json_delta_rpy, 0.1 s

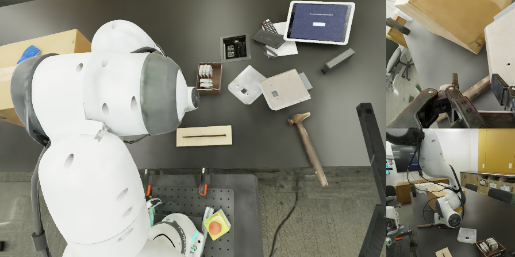R 467 238 181, 8 91 -41, 58 -37 -73, 47. Camera 147 -203 954, 28 20 -94, 3 -98 -20

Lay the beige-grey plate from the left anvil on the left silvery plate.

{"arm": {"position": {"x": 2.4, "y": -5.2, "z": -1.9}, "rotation": {"roll": 0.9, "pitch": 2.2, "yaw": -3.3}, "grip": 0.52}}
